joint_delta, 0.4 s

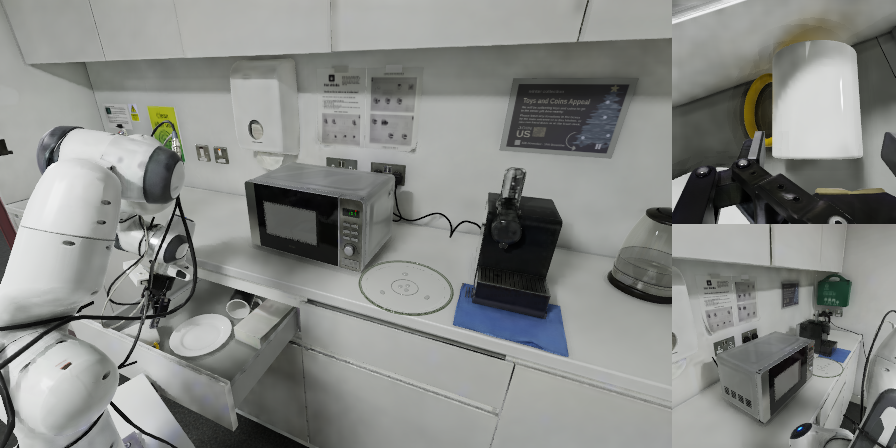R joints 20 33 32 -122 10 133 45, 239 434 -112, -50 3 -87, 5 100 0, 87. Camera 38 -539 580, 67 61 -42, 67 -74 -1

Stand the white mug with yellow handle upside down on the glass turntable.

R501504500504494501504501
